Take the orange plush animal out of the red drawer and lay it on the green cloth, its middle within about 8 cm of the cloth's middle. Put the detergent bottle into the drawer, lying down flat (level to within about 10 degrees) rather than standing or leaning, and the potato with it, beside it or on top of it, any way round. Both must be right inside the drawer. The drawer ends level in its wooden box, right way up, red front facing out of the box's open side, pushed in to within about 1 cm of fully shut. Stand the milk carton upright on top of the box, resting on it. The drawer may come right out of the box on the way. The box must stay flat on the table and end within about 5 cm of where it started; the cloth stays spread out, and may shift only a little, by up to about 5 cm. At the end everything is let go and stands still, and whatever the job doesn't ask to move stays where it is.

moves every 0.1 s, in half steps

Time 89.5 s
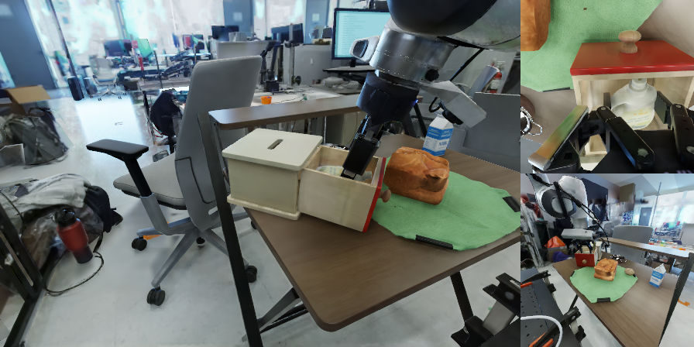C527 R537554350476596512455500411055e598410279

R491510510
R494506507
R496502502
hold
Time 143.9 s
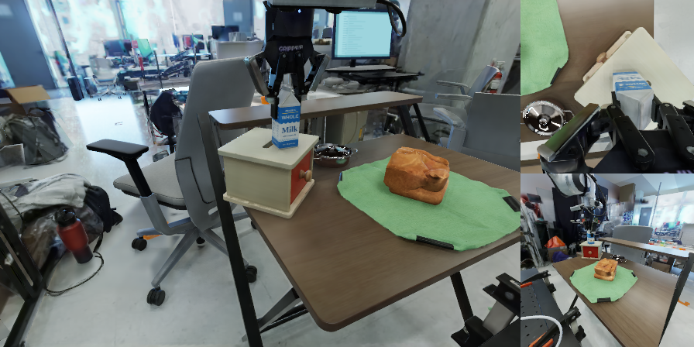C527 R511529363499600501405499470037e582419275

R503498497
R505498496
R503498497
R504498498
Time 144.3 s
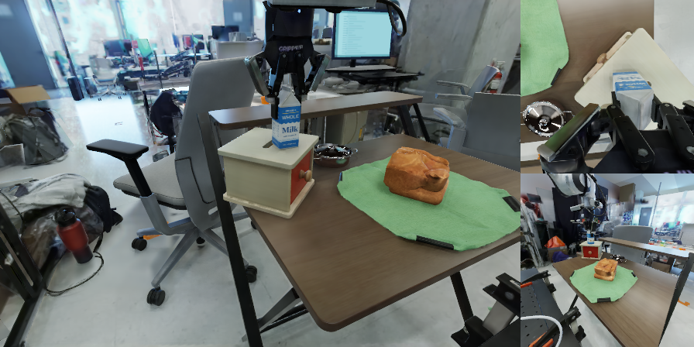C527 R512529362499600500405499470037e582419275

hold
hold
hold
R502498499500500500539
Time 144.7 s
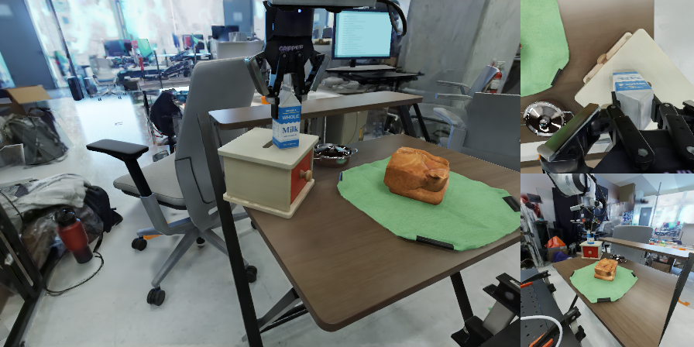C527 R512529362500600500405500470037e582419275

R502498499500500500539
R502498499500500500539
R502498499500500500530
R502498499500500500522
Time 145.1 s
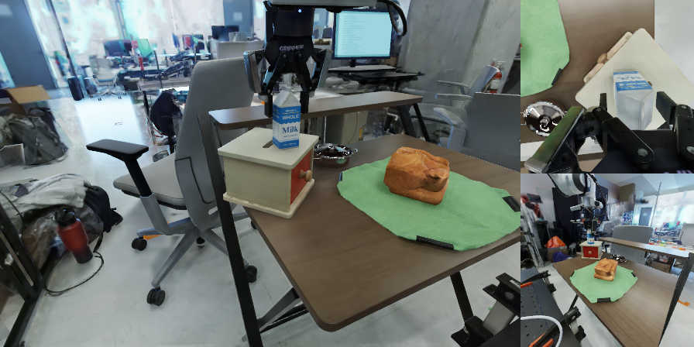C527 R512529363500600500405500470068e582419275

R501498497500500500513
R501500497
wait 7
R501472497
R501444497
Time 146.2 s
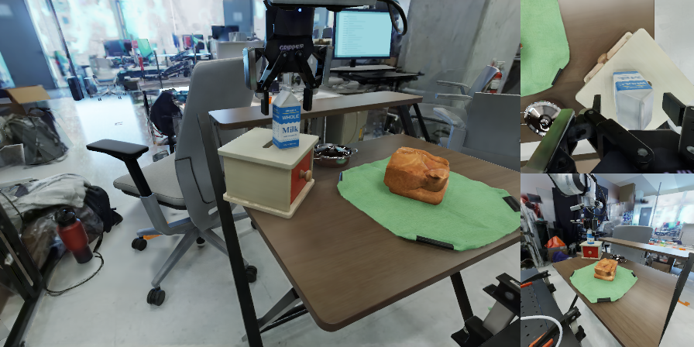C527 R512528362500600500405500470076e582419275

R501400497
R500368500
R512364488500502500508
R524374475500502500508
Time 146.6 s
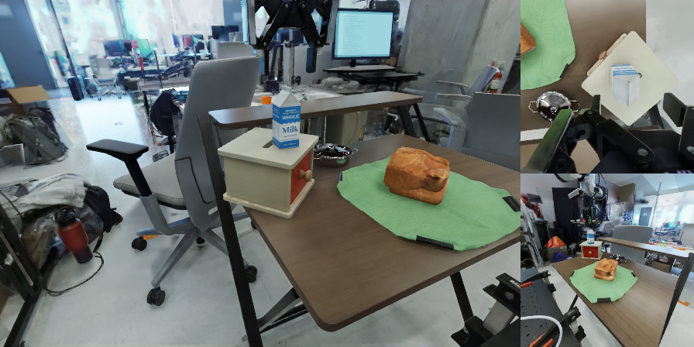C527 R513510362499600500405499470081e586413272

R530408468500502500512
R534438464500500500505
R526474469500500500505
R519494479
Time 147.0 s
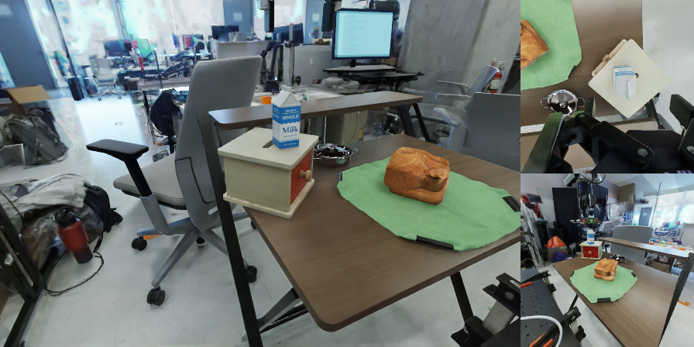C527 R516499358499600500405499470090e591406268

R512506486
R508508492
R505506496
R502504499
